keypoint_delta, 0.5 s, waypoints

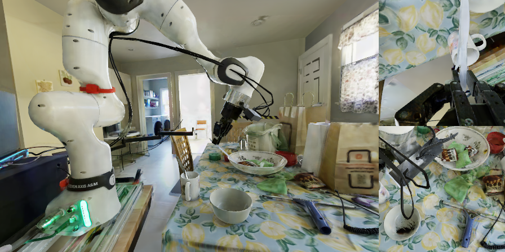R 109 132 638, -43 89 17, -58 -13 -81, 18. Camera 377, 0 9 100, 100 5 0

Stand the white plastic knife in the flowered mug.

R381544495418430528445440553
